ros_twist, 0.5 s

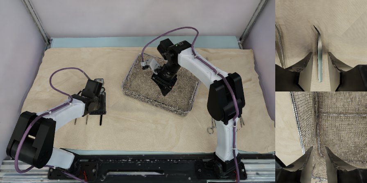R 326 -85 103, -8 34 -94, 89 -41 -22, 21. L 270 210 20, 48 -10 -87, -3 -99 10, 24. Camera -174 27 934, 52 1 -86, 0 -100 -1

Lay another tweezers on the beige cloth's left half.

right_twist: {linear: {x: 0.000, y: 0.001, z: 0.000}, angular: {x: -0.01, y: 0.00, z: -0.01}}
right_gripper: {position: 0.020}
left_twist: {linear: {x: 0.008, y: -0.002, z: 0.018}, angular: {x: -0.02, y: -0.04, z: 0.00}}
left_gripper: {position: 0.026}
